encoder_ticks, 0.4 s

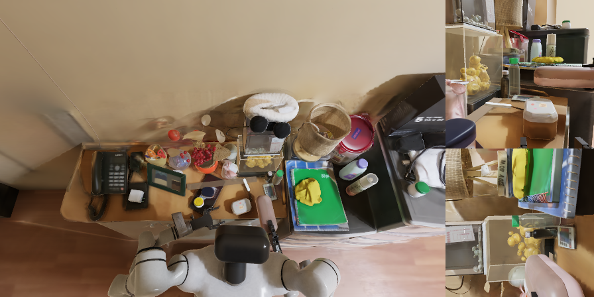R joints -70 110 -127 -88 -22 -58 102, 176 -158 91, 96 26 -13, -13 -3 -99, 48. L joints 18 -106 113 71 53 65 -51, 219 63 34, 42 -89 -18, -90 -43 0, 64. Camera 23 34 1190, 42 2 -91, 5 -100 0
1256,3303,603,1043,1803,1384,3207,48,2254,838,3332,2860,2656,2789,1464,64

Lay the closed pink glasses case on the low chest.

1155,3173,625,955,1867,1315,3223,4,2254,838,3332,2860,2656,2789,1464,64
